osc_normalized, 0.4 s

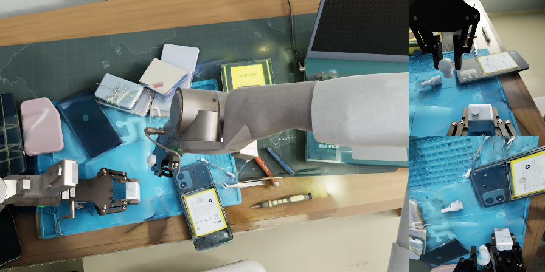R 400 -11 91, 9 33 -94, -97 25 -1, 21. L 368 53 29, -17 -92 -36, -98 18 0, 33. Camera 136 -36 969, 31 -8 -95, -25 -97 0

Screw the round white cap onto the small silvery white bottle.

[-0.039, 0.093, 0.002, -0.133, -0.063, 0.426, 0.73, 0.000, 0.000, 0.000, 0.000, 0.000, 0.000, 0.31]
